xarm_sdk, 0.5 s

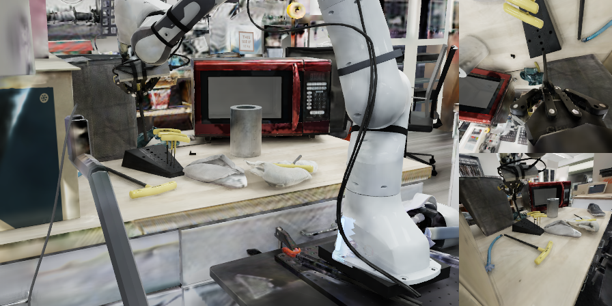R 695 263 199, 49 -21 -85, 22 97 -11, 11. Camera -737 744 415, 85 -47 -25, -48 -88 0
arm.set_servo_cartesian([694.7, 263.0, 199.1, -172.5, 31.5, 171.1])
arm.set_gripper_position(102)

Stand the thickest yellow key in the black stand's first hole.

arm.set_servo_cartesian([683.0, 255.6, 187.5, -173.8, 34.1, 169.5])
arm.set_gripper_position(0)
